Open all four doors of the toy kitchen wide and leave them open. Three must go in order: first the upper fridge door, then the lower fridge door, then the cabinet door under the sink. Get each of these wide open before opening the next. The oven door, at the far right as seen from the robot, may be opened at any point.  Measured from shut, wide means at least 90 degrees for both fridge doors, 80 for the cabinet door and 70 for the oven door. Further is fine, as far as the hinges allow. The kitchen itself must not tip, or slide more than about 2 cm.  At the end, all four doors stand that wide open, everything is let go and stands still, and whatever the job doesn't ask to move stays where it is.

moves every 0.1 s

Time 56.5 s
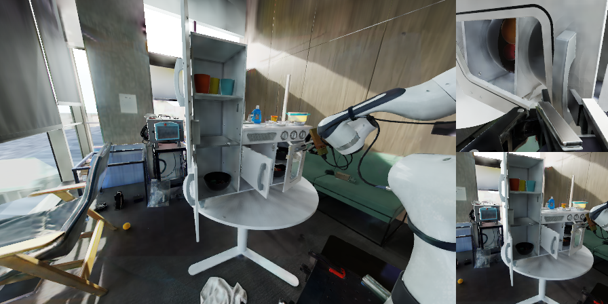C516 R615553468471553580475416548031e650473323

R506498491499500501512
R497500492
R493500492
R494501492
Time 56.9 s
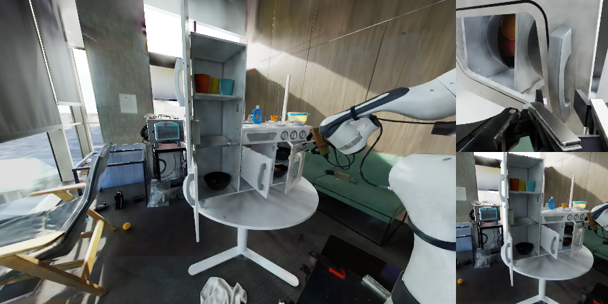C516 R616552468472553580475415547038e651473322

R496503493
R499503495
R500502497
hold
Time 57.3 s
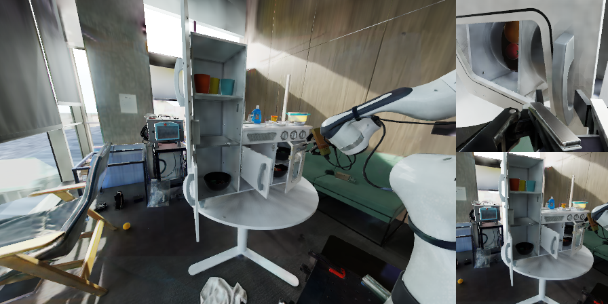C516 R616552466471554579476416548038e651473320

hold
R498494492495497498522
R496489483491494496523
R493483473486491492540
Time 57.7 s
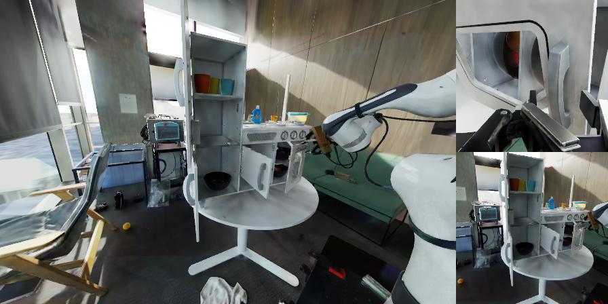C516 R613550464466557575473418550056e650471317

R491482467483489488535
R480489470481489486528
R470497476481489485518
R471502486484492487508
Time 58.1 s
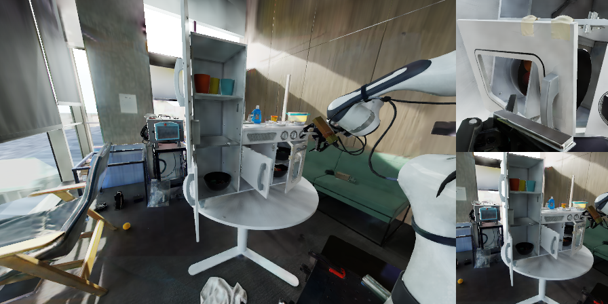C516 R605546455462571559459430558089e642463310

R469508492485493487500
R469513495486493488500
R477511499490495490500
R486520503494497493500
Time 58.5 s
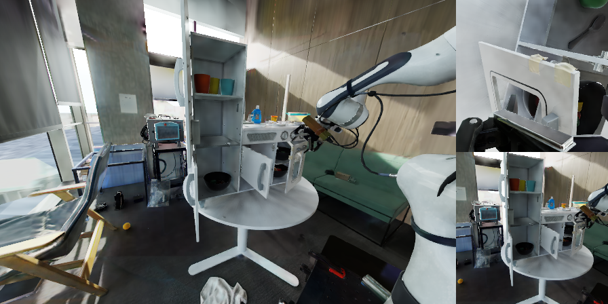C516 R595549451464581546448442562089e633458313

R496532505497499495500
R501528505498500497500
R508525502501500496500
R514521499504499495500
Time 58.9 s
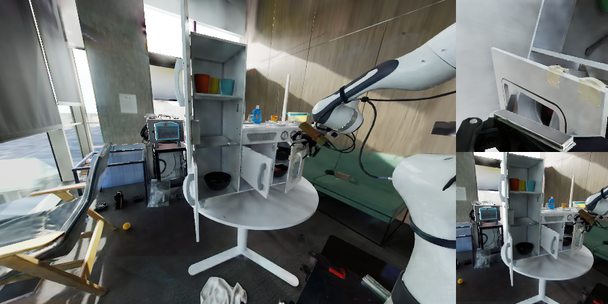C516 R595558450466584542446446565089e631458317

R526513491505498491500
R534507484506496487500
R531501486505497488500
R535498485505497486500
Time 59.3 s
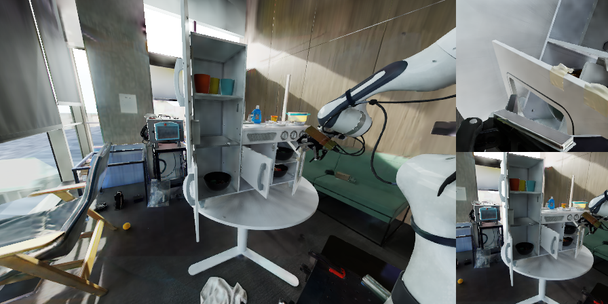C516 R604560445471586543441449562089e631457312

R537497484504496485500
R542497482504495483500
R533499486503496486500
R535500487501496486500
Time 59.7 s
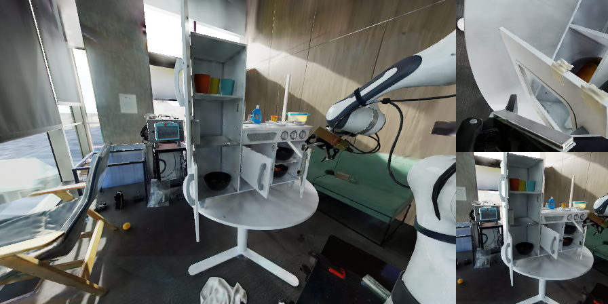C516 R614559440481588544433455560089e628454306

R537499488500495486500
R543498487499495485500
R534499490498496488500
R536499492497496489500
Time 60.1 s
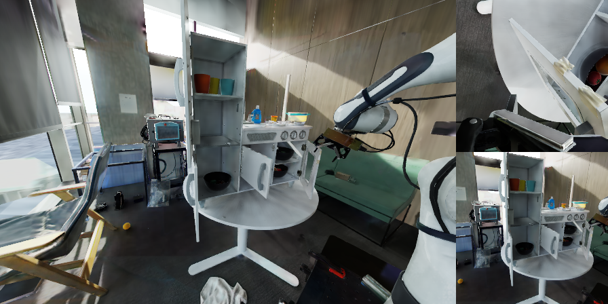C516 R626558436490590543428464559089e626453302

R538499494496495489500
R542498495496495488500
R536496499496496490500
R533495502496496491500
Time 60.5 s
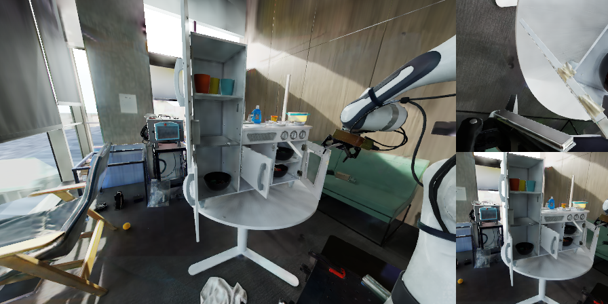C516 R636558433497592540424472558089e625453301

R530496504496496492500
R528496506496496492500
R525497506497496493500
R520497507497496494500
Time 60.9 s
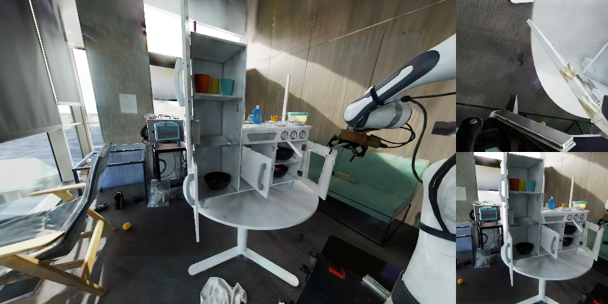C516 R644557432501593537422478558089e624452303

R515497508497496495500
R513497508498497496500
R511496508498497496500
R510496508498497496500
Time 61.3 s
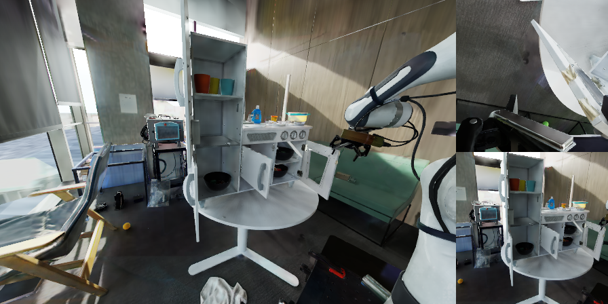C516 R648557433503593535421481558089e623452304

R510496508498497497500
R508496508499497497500
R505496508499497498500
R502496507499497498500
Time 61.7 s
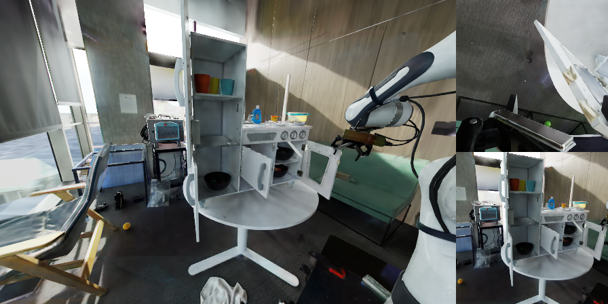C516 R651557433505594534420483558089e623452305

R500496507
R500496507
R499496507
R500497506
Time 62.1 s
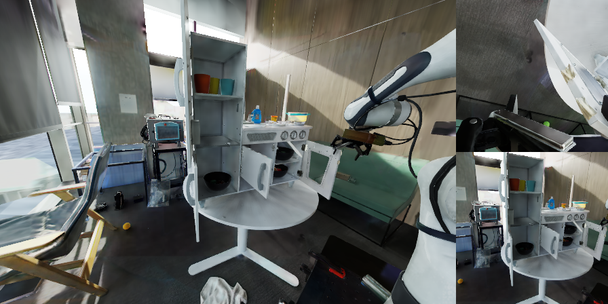C516 R650556434505594534419484556089e622452306

R500498504
R501499502
hold
hold
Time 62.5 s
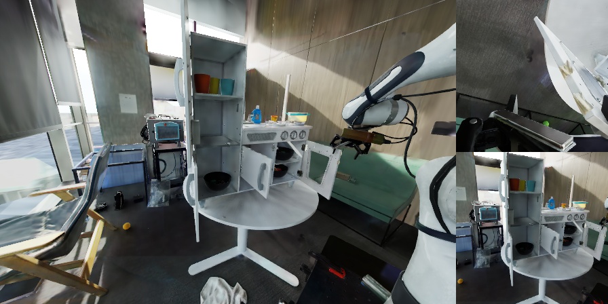C516 R651556435506594534418485556089e620452307

hold
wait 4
R497485499
R495470499
R493447499
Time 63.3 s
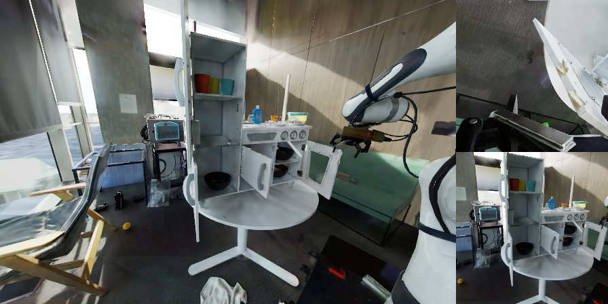C516 R650552435505594533418485555089e621452305

R493431498
R494420497
R494416495502502501500
R497440494502503500500
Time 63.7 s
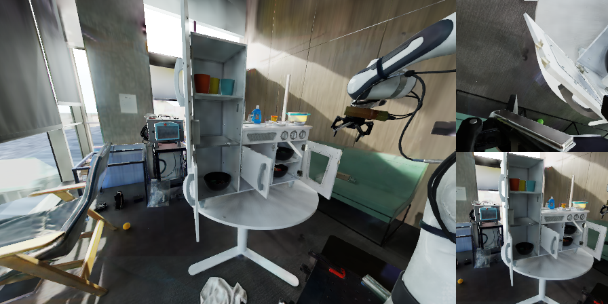C516 R647531435503594533417484554089e623452298

R500466494502503500500
R503488495501503499500
R503499495500503498500
R503501497500503497500
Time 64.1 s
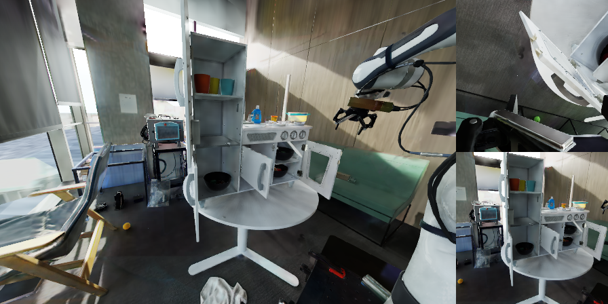C516 R647525434502594534417482554089e625453295

R502501497500503497500
R501501497500503498500
R500501498
hold
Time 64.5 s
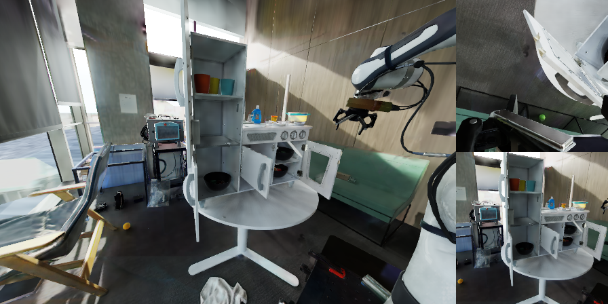C516 R647525434505594534418484556089e625452294

hold
hold
hold
hold
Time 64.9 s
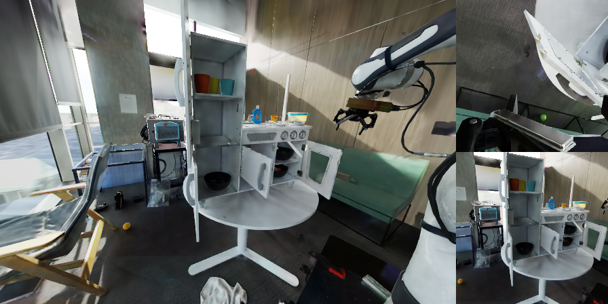C516 R647525434505594534419484556089e625452294

hold
hold
hold
hold
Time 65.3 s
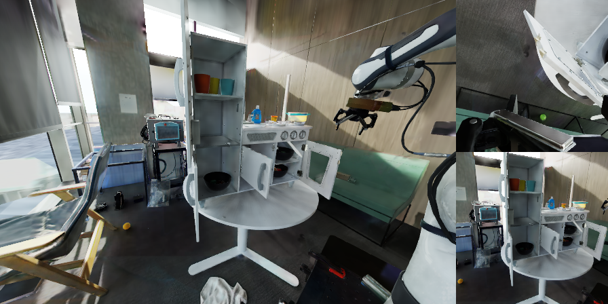C516 R647525434505594534419484556089e625452294

hold
hold
hold
hold
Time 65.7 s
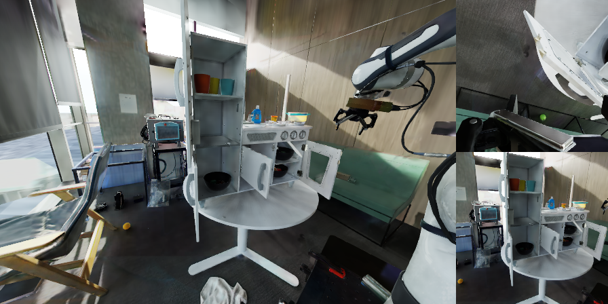C516 R647525433505594534419484556089e625452294

done
